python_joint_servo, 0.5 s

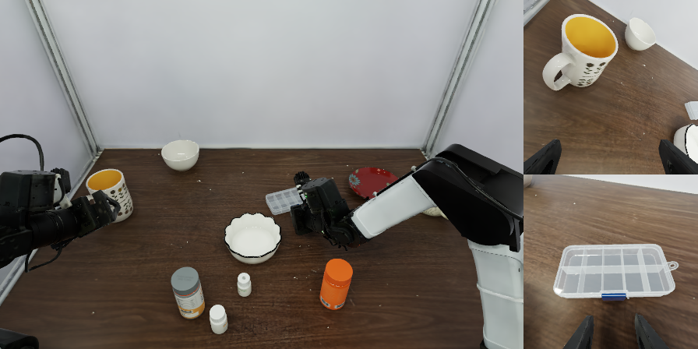R joints 41 118 57 24 17 12, 413 -103 27, 77 28 -57, 35 -94 1, 37. L joints -12 48 29 -17 -2 -34, 285 347 144, 79 -13 -60, 18 -88 43, 89. Camera -193 -8 648, 78 1 -63, 1 -100 0
right.servo_j([0.718, 2.060, 1.002, 0.421, 0.297, 0.217])
right.gripper.move(0.037)
left.servo_j([-0.205, 0.837, 0.503, -0.304, -0.036, -0.585])
left.gripper.move(0.089)

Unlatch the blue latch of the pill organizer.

right.servo_j([0.713, 2.122, 1.024, 0.468, 0.291, 0.217])
